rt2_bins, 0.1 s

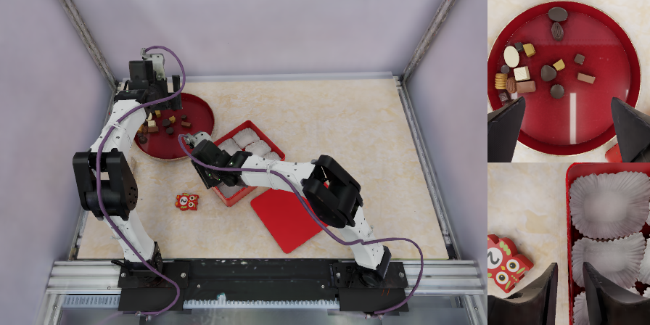R 290 161 66, 47 47 -75, 63 -77 -9, 26. L 506 300 179, 75 -2 -66, -2 -100 1, 88. Camera -158 16 959, 49 3 -87, 1 -100 -3

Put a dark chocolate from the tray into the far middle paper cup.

0 127 126 137 127 128 128 182 132 129 126 128 128 130 2
